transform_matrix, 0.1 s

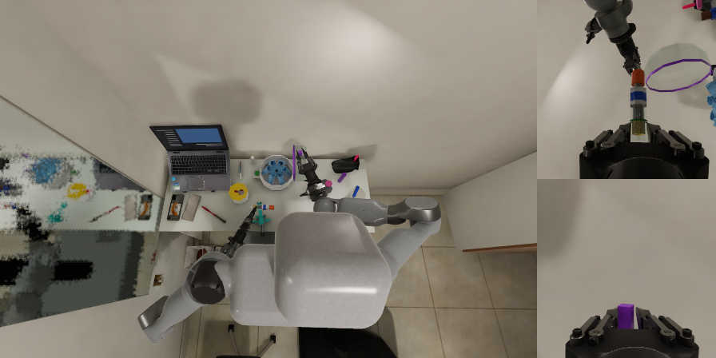R 557 -81 306, 94 34 -3, 34 -94 9, 26. L 288 128 229, 83 -47 29, 33 -1 -94, 24. Camera 29 41 1296, 36 2 -93, 2 -100 -2
right matrix: -0.006 0.338 0.941 0.557 0.095 -0.936 0.337 -0.081 0.995 0.092 -0.026 0.306; gripper: 0.026
left matrix: -0.448 0.328 0.832 0.288 -0.881 -0.005 -0.472 0.128 -0.150 -0.945 0.291 0.229; gripper: 0.024

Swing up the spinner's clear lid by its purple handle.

right matrix: -0.001 0.326 0.946 0.558 0.090 -0.942 0.324 -0.089 0.996 0.086 -0.029 0.305; gripper: 0.025
left matrix: -0.448 0.327 0.832 0.288 -0.881 -0.004 -0.473 0.128 -0.151 -0.945 0.290 0.230; gripper: 0.000
